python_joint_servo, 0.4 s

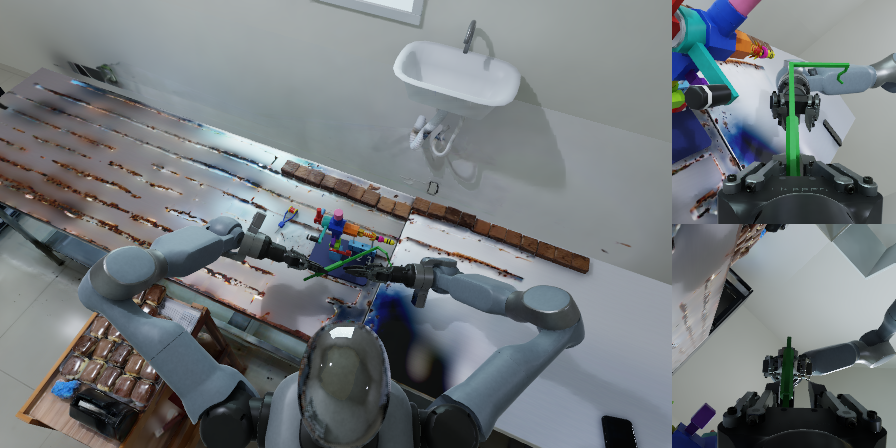R joints -142 -43 75 91 -54 -3 71, 425 -2 193, -6 98 16, -68 -16 72, 30. L joints 109 45 -51 -95 -120 19 65, 418 64 193, -14 -93 -34, -65 -18 74, 15. Camera -125 12 1229, 56 2 -83, 7 -100 2
right.servo_j([-2.484, -0.749, 1.304, 1.591, -0.941, -0.054, 1.237])
right.gripper.move(0.030)
left.servo_j([1.907, 0.792, -0.893, -1.664, -2.103, 0.325, 1.126])
left.gripper.move(0.015)

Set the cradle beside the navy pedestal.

right.servo_j([-2.539, -0.755, 1.366, 1.547, -0.945, 0.004, 1.256])
right.gripper.move(0.031)
left.gripper.move(0.003)
